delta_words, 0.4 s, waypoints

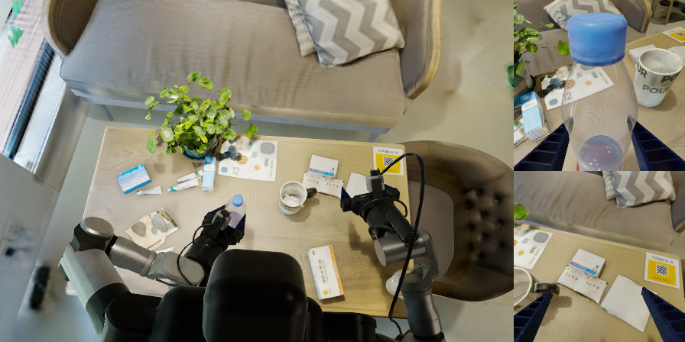R 321 1082 359, -16 59 79, 98 -2 21, 103. L -58 1159 298, 44 40 80, 86 5 -50, 63. Camera 1334, 1 94 35, 100 -1 0

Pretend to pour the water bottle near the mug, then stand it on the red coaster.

R right 0 tipaway 0 open 1 L left 22 down 29 near 5 tipaway 7 ccw 2 tipright 7 close 40
